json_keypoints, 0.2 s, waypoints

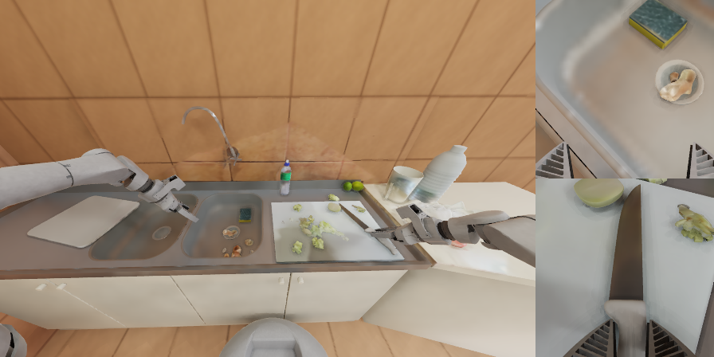R 490 -471 29, 56 25 -79, 40 -91 0, 27. L 577 402 67, 30 -30 -91, -70 -71 0, 100. Base. Camera 51 25 611, 84 0 -54, 0 -100 0
{"right": {"points": [422.7, -500.4, 124.0, 480.5, -449.1, 29.2, 499.5, -492.1, 29.2]}, "left": {"points": [541.4, 438.1, 176.2, 535.0, 359.8, 67.6, 619.3, 444.7, 67.2]}, "base": [0.0, 0.0, 0.000]}

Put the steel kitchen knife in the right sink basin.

{"right": {"points": [424.7, -503.2, 136.4, 485.1, -457.2, 41.6, 500.1, -491.3, 41.9]}, "left": {"points": [541.6, 438.1, 176.3, 534.3, 359.1, 67.6, 620.0, 445.5, 67.2]}, "base": [0.0, -0.1, 0.000]}
